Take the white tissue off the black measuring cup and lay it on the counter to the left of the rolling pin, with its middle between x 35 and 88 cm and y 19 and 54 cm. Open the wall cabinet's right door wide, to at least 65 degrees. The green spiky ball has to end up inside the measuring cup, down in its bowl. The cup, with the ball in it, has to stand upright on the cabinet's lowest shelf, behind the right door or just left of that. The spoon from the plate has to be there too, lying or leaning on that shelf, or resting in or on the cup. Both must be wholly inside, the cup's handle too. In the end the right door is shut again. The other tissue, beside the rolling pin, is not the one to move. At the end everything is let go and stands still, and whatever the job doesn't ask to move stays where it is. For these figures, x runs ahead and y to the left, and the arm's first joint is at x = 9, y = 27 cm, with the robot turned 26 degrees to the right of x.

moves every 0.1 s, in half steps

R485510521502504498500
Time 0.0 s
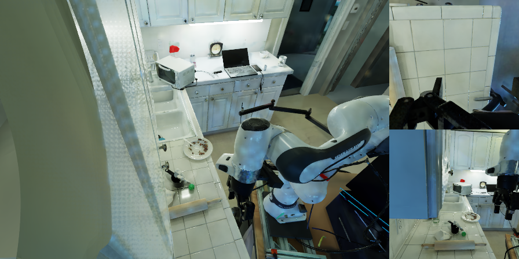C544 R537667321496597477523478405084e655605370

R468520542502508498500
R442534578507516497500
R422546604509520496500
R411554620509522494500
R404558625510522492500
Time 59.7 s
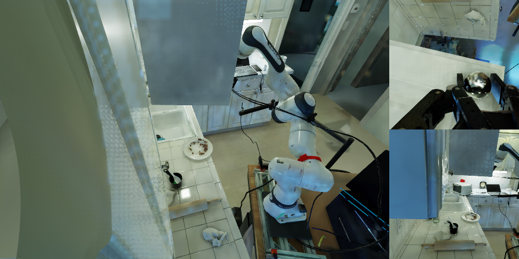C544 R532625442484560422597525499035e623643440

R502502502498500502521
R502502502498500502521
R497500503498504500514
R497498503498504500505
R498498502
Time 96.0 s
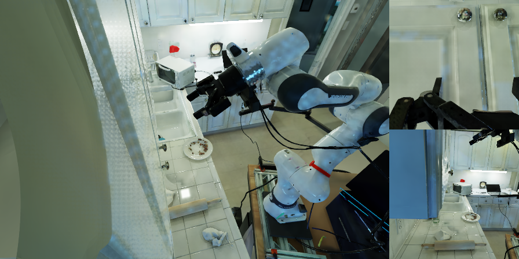C544 R495586364416551480523499403084e654608389

hold
hold
hold
hold
hold
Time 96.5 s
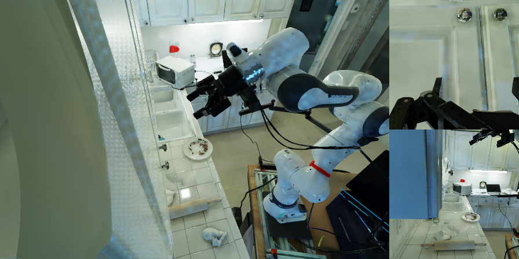C544 R495586364416551480523499403084e654608389

done
